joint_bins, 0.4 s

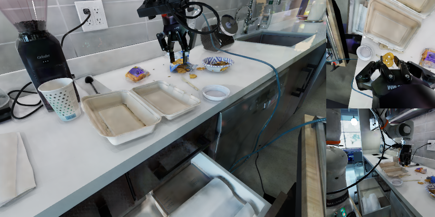R joints 7 6 -9 -121 -1 122 83, 534 -27 121, -10 -2 -99, 99 7 -11, 41. Camera 246 444 290, 52 -65 -56, -81 -58 -7

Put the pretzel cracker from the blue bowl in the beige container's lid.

137 133 137 129 130 131 145 128
